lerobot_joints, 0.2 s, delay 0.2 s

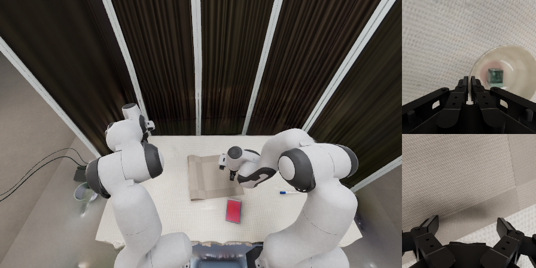R joints -10 23 22 -138 -62 161 -50, 480 -112 27, 21 -12 -97, 94 -27 23, 85. L joints 15 25 3 -104 -3 121 41, 580 432 146, -13 -6 -99, -91 -39 15, 4. Camera -63 73 1067, 64 2 -77, -1 -100 -3
{"right_j1.pos": -9.8, "right_j2.pos": 23.0, "right_j3.pos": 22.2, "right_j4.pos": -138.1, "right_j5.pos": -61.9, "right_j6.pos": 160.6, "right_j7.pos": -49.9, "right_grip.pos": 100, "left_j1.pos": 15.1, "left_j2.pos": 25.3, "left_j3.pos": 3.2, "left_j4.pos": -104.3, "left_j5.pos": -2.8, "left_j6.pos": 121.3, "left_j7.pos": 41.1, "left_grip.pos": 5}

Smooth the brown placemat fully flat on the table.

{"right_j1.pos": -8.8, "right_j2.pos": 21.1, "right_j3.pos": 28.0, "right_j4.pos": -135.8, "right_j5.pos": -44.7, "right_j6.pos": 149.0, "right_j7.pos": -43.9, "right_grip.pos": 100, "left_j1.pos": 15.1, "left_j2.pos": 25.3, "left_j3.pos": 3.2, "left_j4.pos": -104.3, "left_j5.pos": -2.8, "left_j6.pos": 121.3, "left_j7.pos": 41.1, "left_grip.pos": 0}
